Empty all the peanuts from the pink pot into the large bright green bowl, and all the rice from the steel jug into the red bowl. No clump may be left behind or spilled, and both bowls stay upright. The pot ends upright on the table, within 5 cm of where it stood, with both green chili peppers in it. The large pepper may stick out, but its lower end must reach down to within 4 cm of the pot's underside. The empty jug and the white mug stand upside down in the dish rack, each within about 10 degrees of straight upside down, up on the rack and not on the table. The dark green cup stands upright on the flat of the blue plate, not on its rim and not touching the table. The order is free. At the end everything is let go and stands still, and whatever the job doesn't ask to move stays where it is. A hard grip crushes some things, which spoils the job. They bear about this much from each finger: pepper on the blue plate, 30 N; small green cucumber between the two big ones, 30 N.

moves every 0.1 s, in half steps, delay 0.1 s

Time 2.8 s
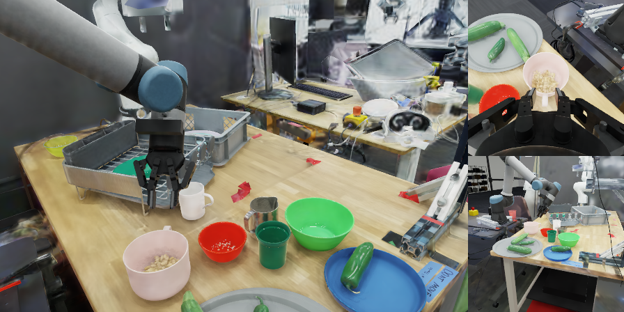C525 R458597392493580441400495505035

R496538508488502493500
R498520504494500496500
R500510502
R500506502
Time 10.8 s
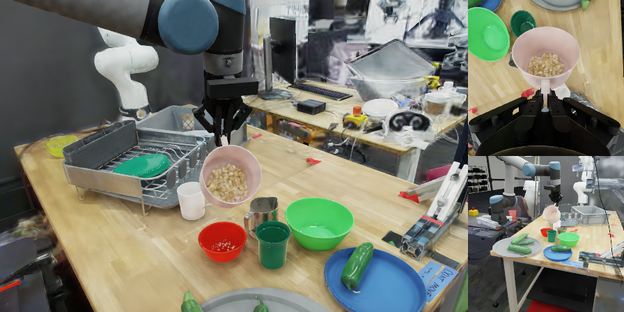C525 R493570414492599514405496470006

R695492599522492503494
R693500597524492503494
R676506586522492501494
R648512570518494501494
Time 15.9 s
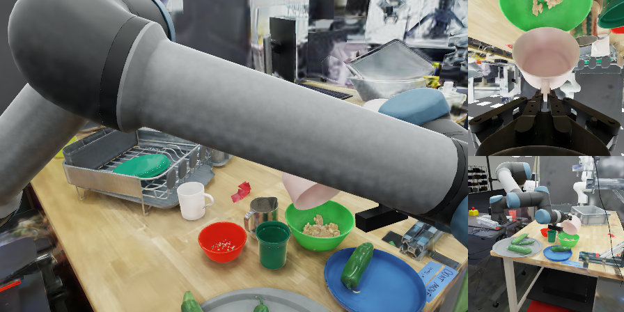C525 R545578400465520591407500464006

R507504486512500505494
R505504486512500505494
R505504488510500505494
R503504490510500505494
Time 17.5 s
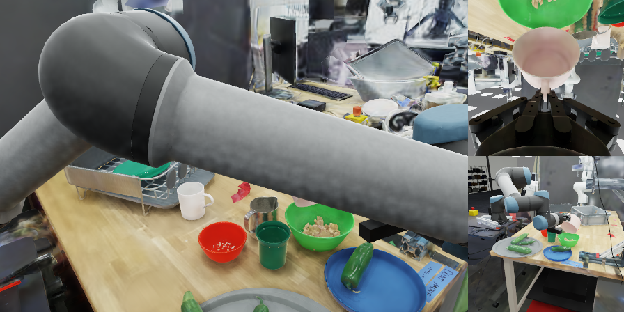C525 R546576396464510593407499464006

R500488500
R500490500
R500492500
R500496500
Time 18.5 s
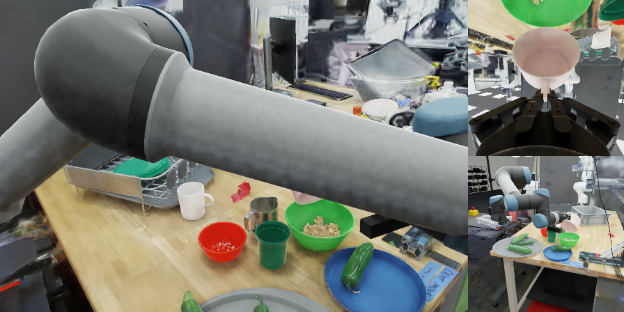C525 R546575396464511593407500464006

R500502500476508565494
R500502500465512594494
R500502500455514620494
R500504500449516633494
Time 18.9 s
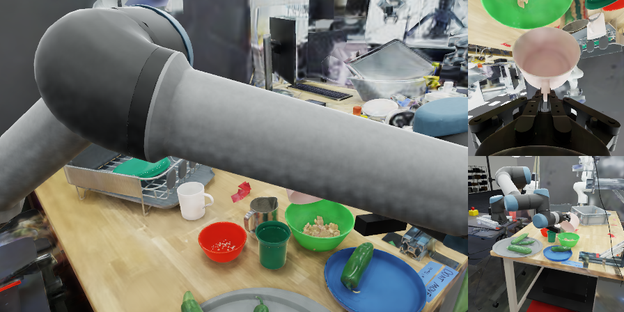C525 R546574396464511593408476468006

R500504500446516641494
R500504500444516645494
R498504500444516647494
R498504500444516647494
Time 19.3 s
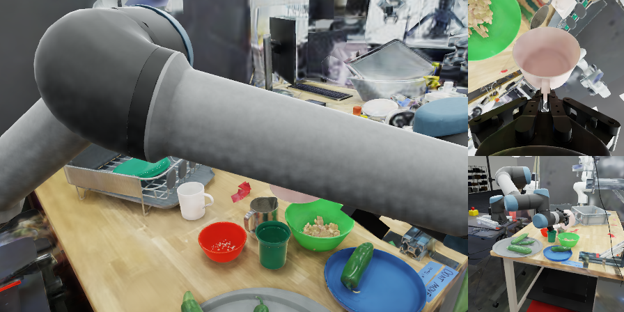C525 R546574396465511593436424484006

R498504500444516647494
R498504500444516647494
R498504500451514628494
R500504500460512608494
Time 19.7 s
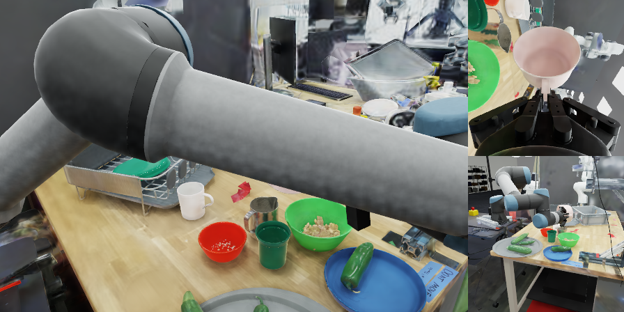C525 R546574396464511593492401508006

R500504500472508573494
R500504500484506545494
R500504500491502526494
R500504500495502512494
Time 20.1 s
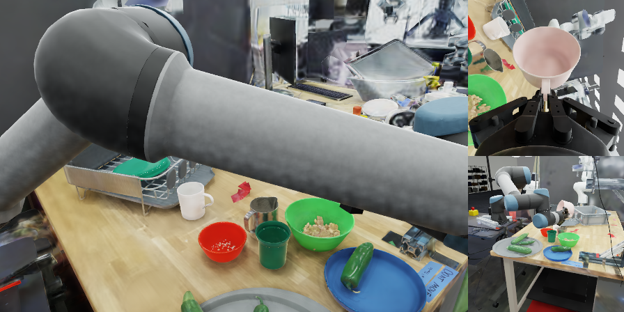C525 R546574396464511593527406521006

R498504500498500506494
R498506500
R498504500
R498504500
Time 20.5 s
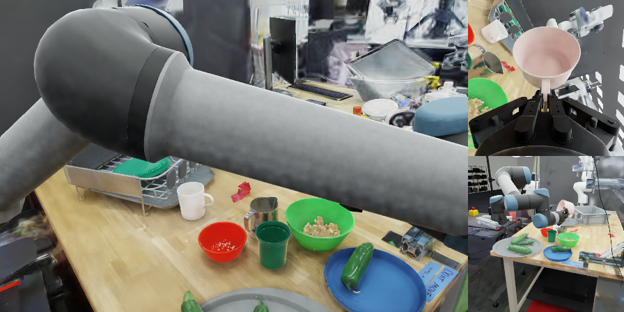C525 R546574396465511593530407522006

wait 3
R494504502500498500494
R476506503496492504494
R448512503488484507494
R412520503477474511494
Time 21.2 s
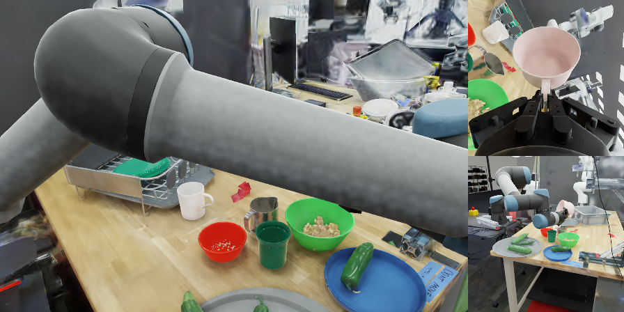C525 R545575396463511592531408523006

R378528501467464514494
R346538496455456516494
R323548484441452517494
R307560472429450514494
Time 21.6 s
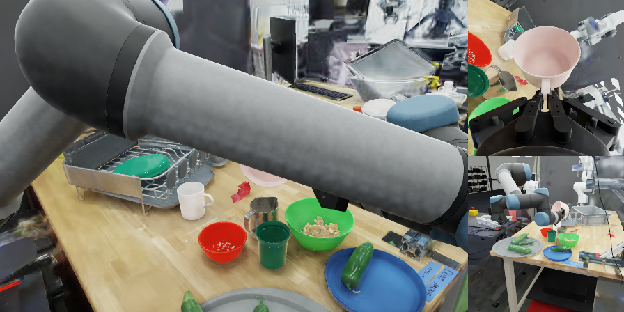C525 R532579396450519585532413538006

R300572457417452512494
R301580441407456507494
R310586428400462501494
R322586416396468494494
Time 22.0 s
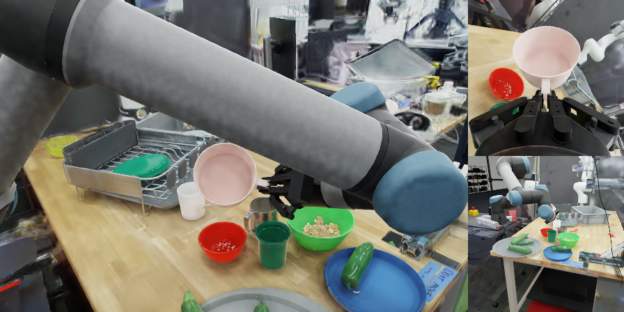C525 R508588391433539563526432569006

R341582409396476488494
R361574406401482483494
R383564410409490479494
R404552419419494478494
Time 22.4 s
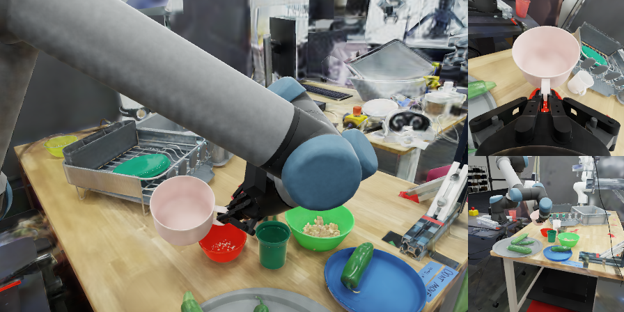C525 R488598381429562533514467593006

R428540432433498478494
R449526449451500481494
R470514468469500486494
R483506481482500491494
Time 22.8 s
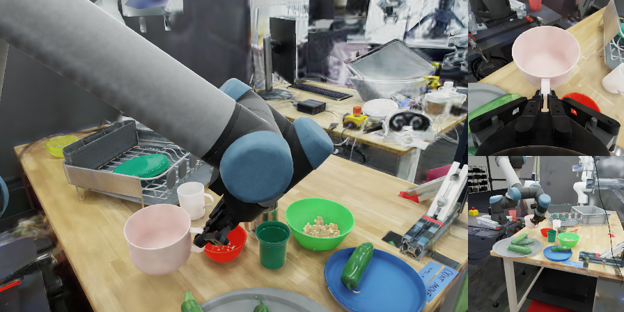C525 R478604372434574511511495599006

R492502492492500496494
R496498498
hold
hold
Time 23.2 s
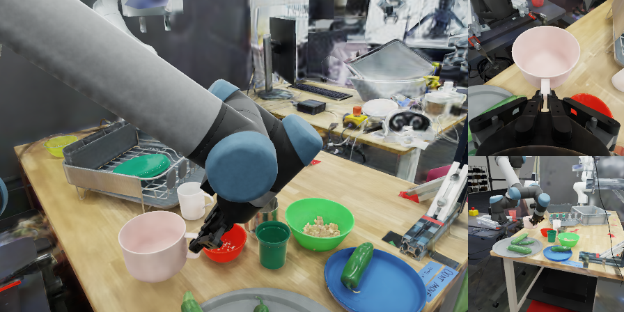C525 R476605370435576507511500599006

R500496502
hold
hold
hold
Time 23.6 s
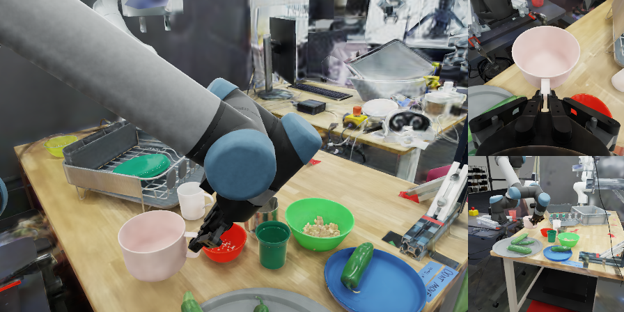C525 R476604370436576507511500599006

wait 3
R500512500
R500524500
R500534500
R500544500
R500548500
R500550500
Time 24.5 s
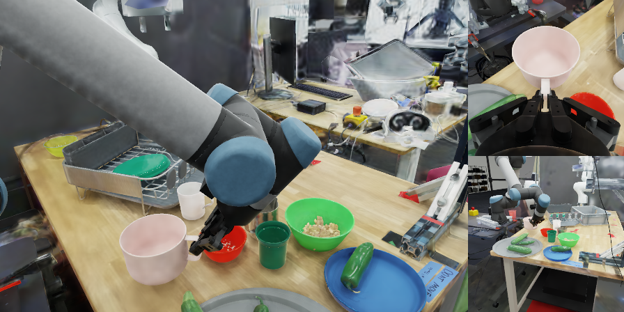C525 R477607370436577507511500599006

R498548500
R498546500
R498540500
R498534500
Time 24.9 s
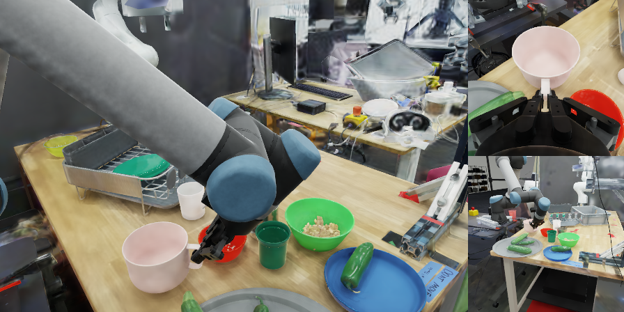C525 R477612370436577507511500599006

R498528500
R498524500
R498518500
R498514500
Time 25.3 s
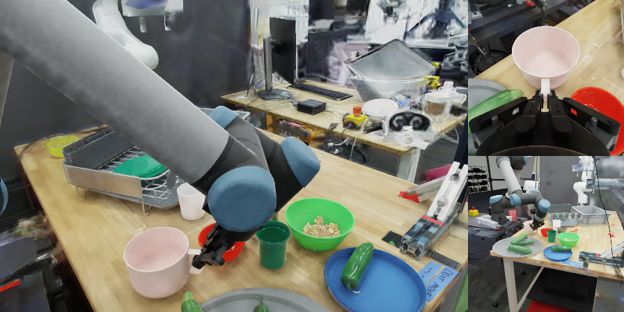C525 R477615370436577507511500599006

R498510500500500500522
R498508500500500500522
R498506500500500500522
R498504500500500502522
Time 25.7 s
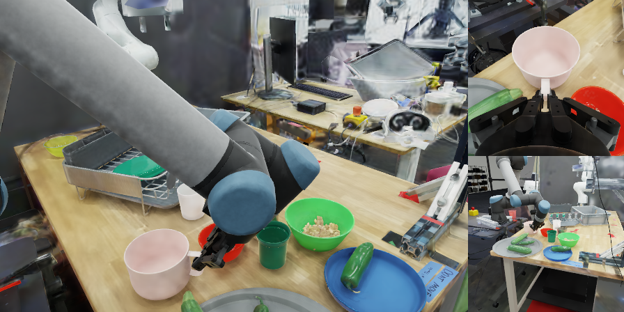C525 R477617370436577507511500599010

R498502500500500502514
hold
R500494500
R502488500
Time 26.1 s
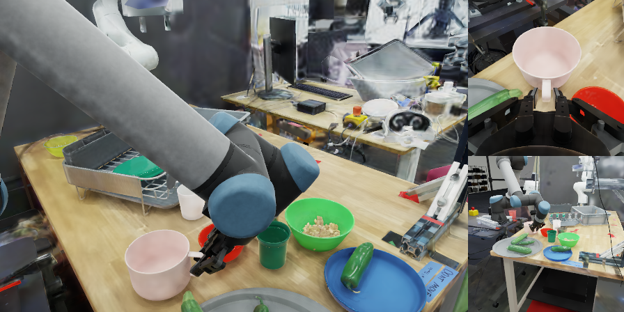C525 R476617370436576507511500599028

R502478500
R504468500
R504458500
R504452500
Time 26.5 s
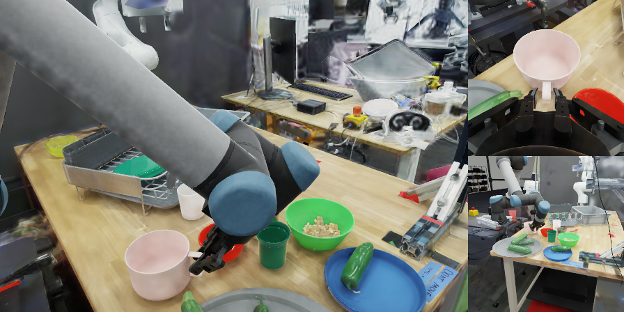C525 R476616370435576507511500599028

R504448500
R504446500
R506446500500498496500
R506446500
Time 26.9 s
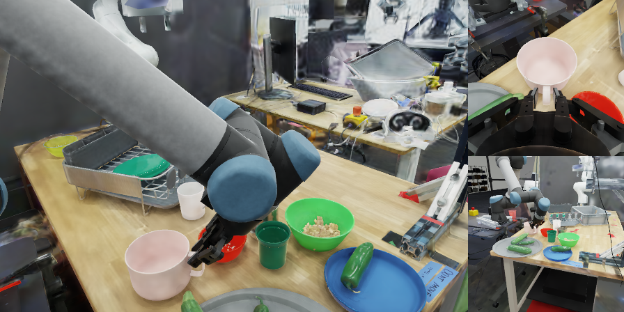C525 R476611370435576507511500599028

R506446498500486496500
R504446498500474494500
R504446498502460494500
R504446496502450492500
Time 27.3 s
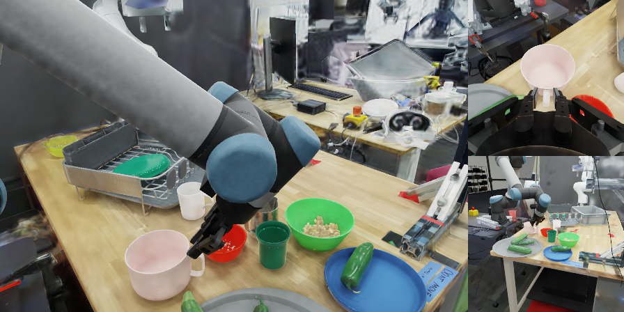C525 R476605370435576504506500600028

R504452496502452494520
R506458498502456494520
R506468498502468494520
R504476498502480496520
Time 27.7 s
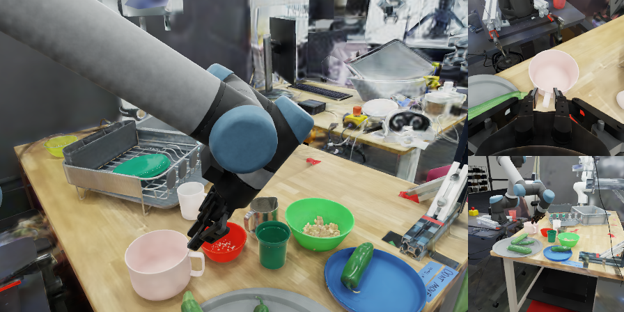C525 R476601370437577493487499599033

R504484500500488496509
R504488500500494498500
R504490500
R504490500
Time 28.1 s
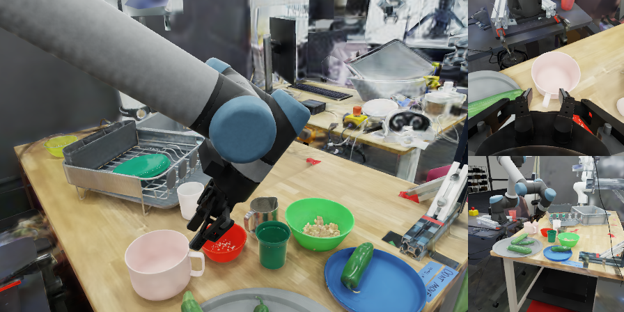C525 R476599370438578489481498598048

R504492500
R504494500
R502496500
hold
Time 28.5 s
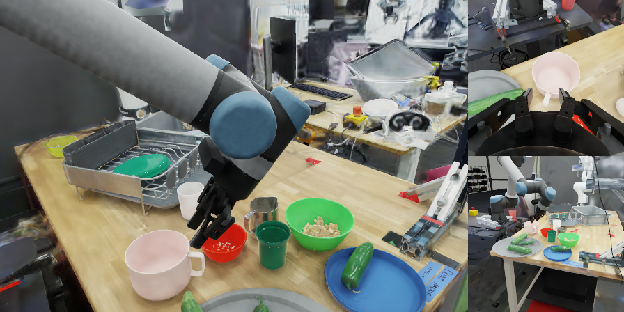C525 R476598370439578489480498598047

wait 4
R502506496502498498500
R511512489504490496500
R523524475506476492500
R538536458509462488500
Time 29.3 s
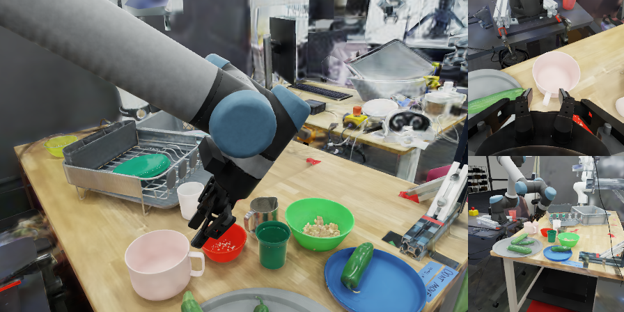C525 R477598370440579488478498598047

R553548441511446487500
R566556427511432485500
R577560416511422485500
R583560408509414486500
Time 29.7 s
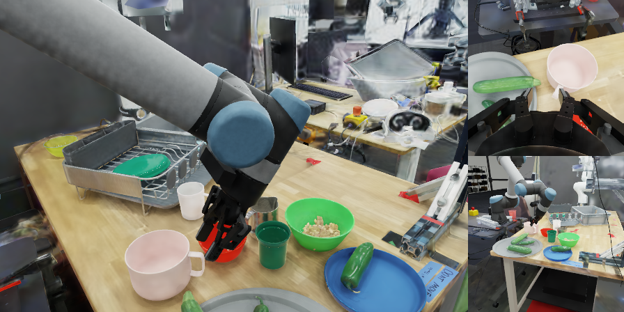C525 R483603364448583480459496591047

R587556405505410488500
R587550403501410490500
R583542404496412494500
R575532412494420498500
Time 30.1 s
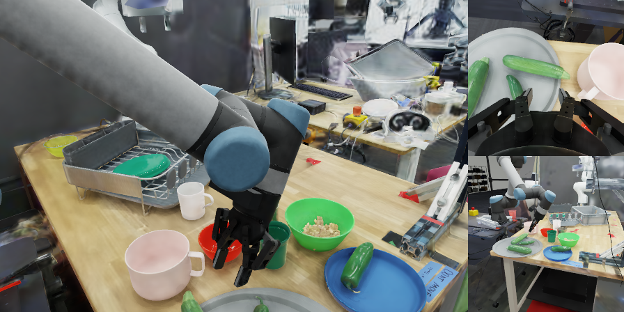C525 R494609353463587466429497570047

R564524421492430500500
R552518435490442501500
R537514450492458502500
R522510467494472502500
